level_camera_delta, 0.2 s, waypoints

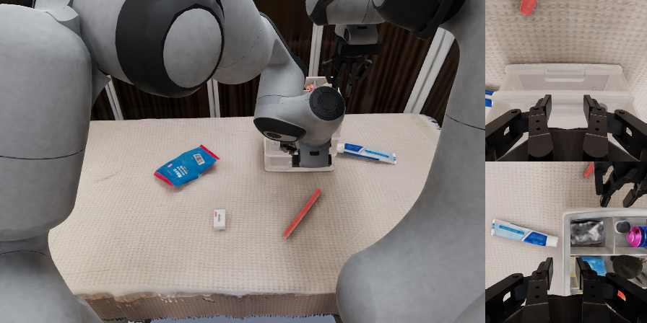R 263 433 780, 0 100 -1, -100 0 2, 28. L 149 577 691, 0 82 57, -100 0 1, 40. Camera 675, -2 66 75, 100 3 0

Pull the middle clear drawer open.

R498509508501500500501 L505510507500501499501
